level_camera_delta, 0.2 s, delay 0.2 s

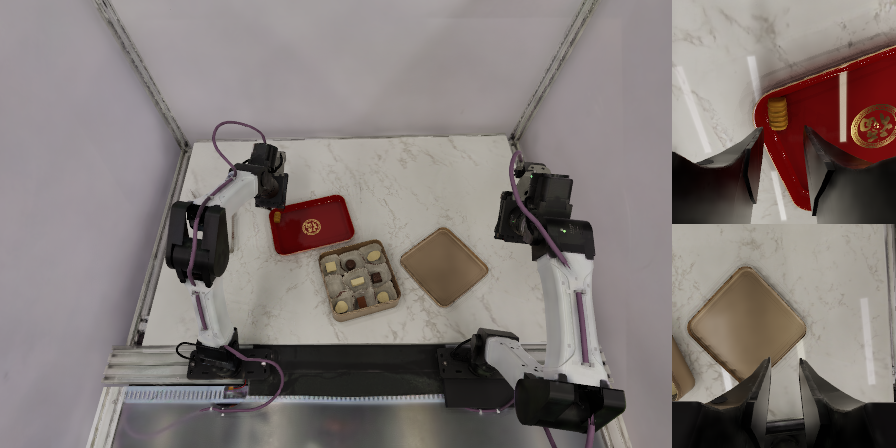R 352 724 410, 9 75 66, 99 0 -13, 23. L -207 907 601, 6 90 43, 99 -1 -11, 32. Camera 974, -3 86 51, 100 3 0

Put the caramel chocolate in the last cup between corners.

R500500500500500500501 L497540499490500502495
